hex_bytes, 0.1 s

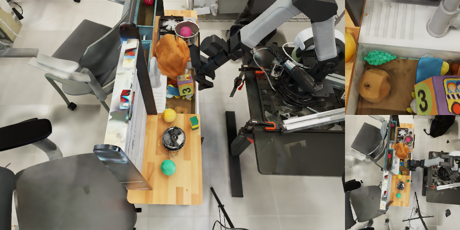R 119 806 573, -61 79 -4, -7 0 100, 74. Camera 1033, 0 89 45, 100 0 0

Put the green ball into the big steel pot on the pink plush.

83D69F7CC85E8427A0000
